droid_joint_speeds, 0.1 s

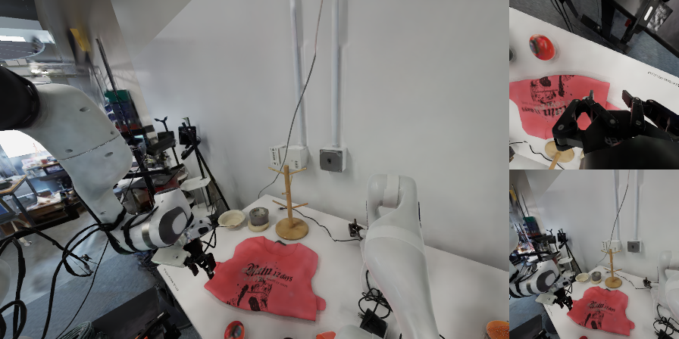R joints 5 11 13 -155 -35 165 20, 367 140 77, 6 -10 -99, -53 84 -12, 68. Camera 316 -405 632, 49 80 -35, 81 -56 -15

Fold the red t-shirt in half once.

[0.10, 0.12, -0.12, 0.05, -0.20, 0.06, 0.18, 0.21]
